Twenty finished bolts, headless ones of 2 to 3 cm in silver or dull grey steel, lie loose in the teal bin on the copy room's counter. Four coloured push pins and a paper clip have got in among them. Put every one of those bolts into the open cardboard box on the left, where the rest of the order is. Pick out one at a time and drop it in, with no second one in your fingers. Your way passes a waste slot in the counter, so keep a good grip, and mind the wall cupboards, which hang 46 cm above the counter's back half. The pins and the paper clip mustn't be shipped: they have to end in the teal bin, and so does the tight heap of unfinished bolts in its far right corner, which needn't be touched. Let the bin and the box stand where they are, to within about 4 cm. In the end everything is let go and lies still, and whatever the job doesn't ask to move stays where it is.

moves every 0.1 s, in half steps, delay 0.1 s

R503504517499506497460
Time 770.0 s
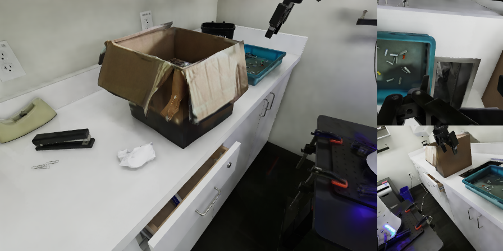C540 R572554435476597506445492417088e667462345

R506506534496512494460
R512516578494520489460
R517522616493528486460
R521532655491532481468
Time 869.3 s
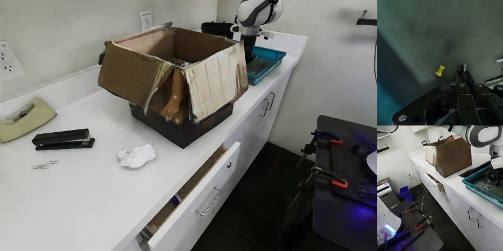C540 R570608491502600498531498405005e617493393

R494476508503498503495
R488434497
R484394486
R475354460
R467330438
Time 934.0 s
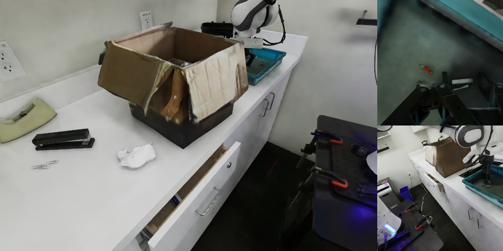C540 R559607477500600499401500516044e612489384

R497512503
R497510503
R497510503
R497510503501500503460
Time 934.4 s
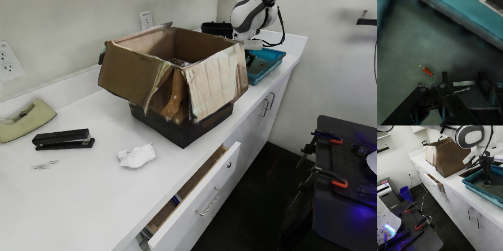C540 R559609477501600499401501516044e611490384

R497512503501500503460
R497512503501500503460
R500514500502500501469
R500514500502500501472
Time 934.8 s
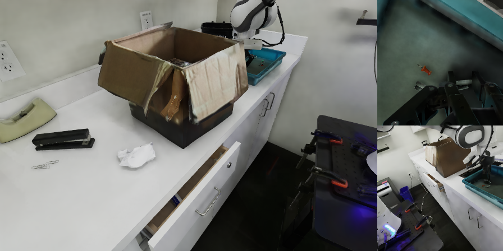C540 R559608477501600499401501516028e611490384

R500514500502500501472
R500506500502500501472
R500498500
R499476502
R497454501
R493422501
R489392499
R489390495
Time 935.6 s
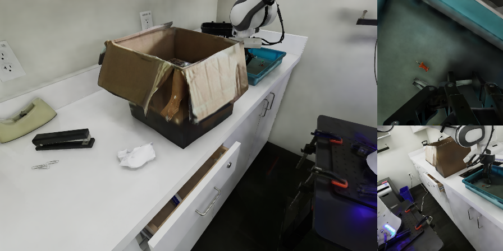C540 R557606478500600500401500517028e612489384

R493398492
R502428492
R509454491
R512470492
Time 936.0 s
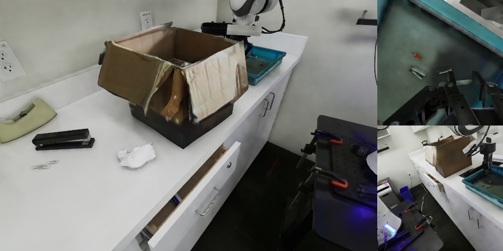C540 R554595479498600500401498517028e613487382

R512476492
R512476492
R512476492
R510476493
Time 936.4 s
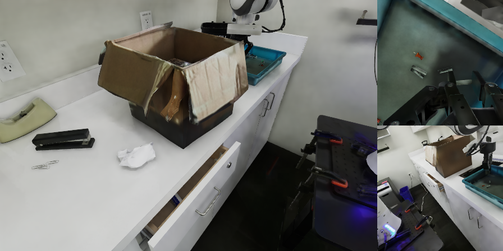C540 R555594478499600500401499517028e614486382

R505480494
R504486495
R503496495
R503504497
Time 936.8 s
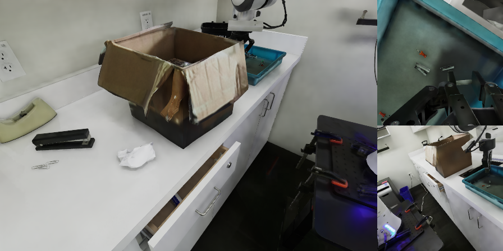C540 R556591478500600500401500516028e615485381

R502506496
R502508496
R501506498
hold
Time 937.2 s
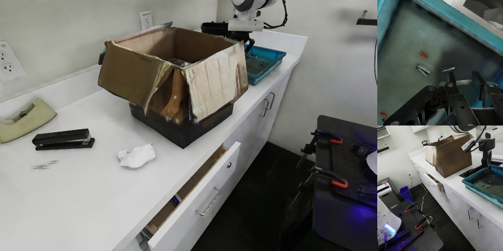C540 R556591477501600500401501516028e615485381

hold
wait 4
R497484501
R499468497
R492428483
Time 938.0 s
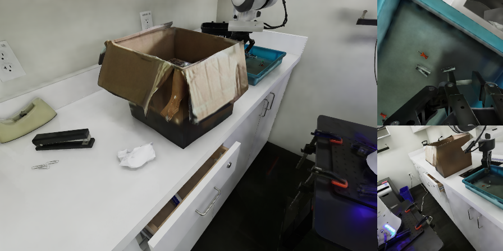C540 R556591477500600500401500516028e615484380

R486394467
R473362439
R463344417
R452344399
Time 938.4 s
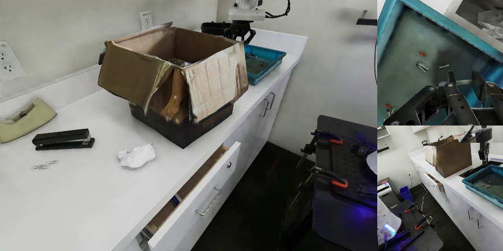C540 R553578473500600501401500516028e618480376

R447352390
R439366384
R436378380
R427392376
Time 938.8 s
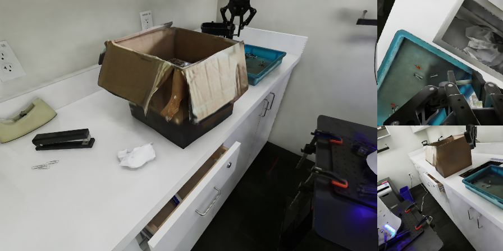C540 R544555457499600501401499516028e624473367

R423402372
R414416368
R410426366
R404442365
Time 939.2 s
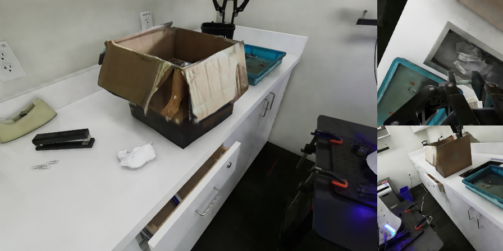C540 R532541436499600500401499516028e626470361

R399456365
R396482368
R391502373
R400526397
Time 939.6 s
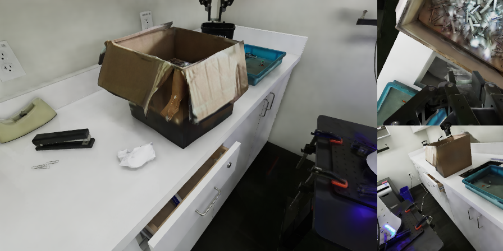C540 R517535414498600500401498516028e624470356

R409540416
R429540448
R444534468
R461520489
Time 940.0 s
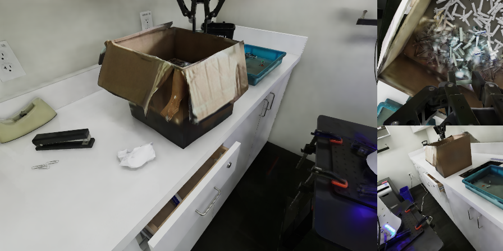C540 R506540399500600500401500516028e618472354

R471508500
R478500505
R480498506
R480500504
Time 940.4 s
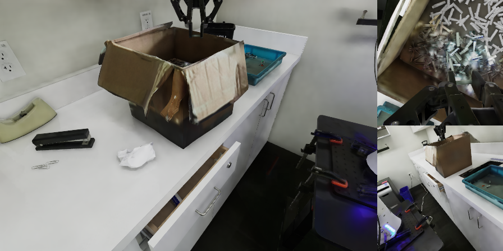C540 R504541398500600500401500516028e615474353

R482502505
R485504504
R490504502
R496502500
